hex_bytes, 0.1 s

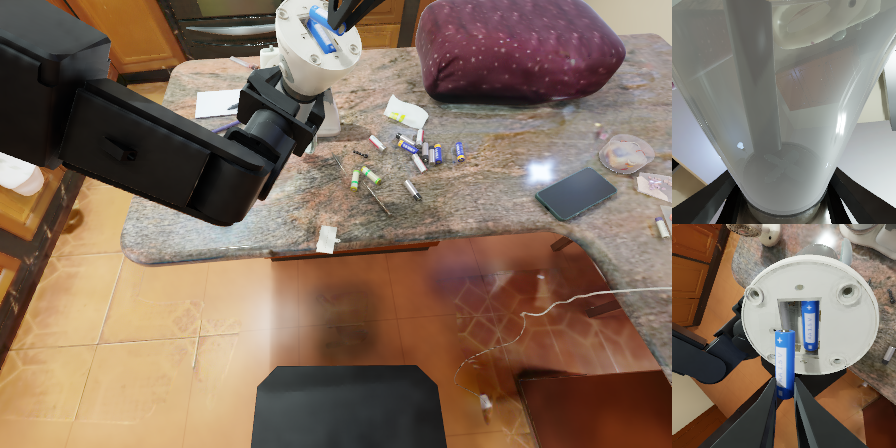R 4 164 344, -45 88 -11, 71 43 56, 13. L -53 275 392, 37 -6 93, -85 -43 31, 58. Base. Camera 520, -1 87 49, 100 1 0

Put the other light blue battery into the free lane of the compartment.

7F180D83380E7EF7F9FFF800800800800800800D26800800800
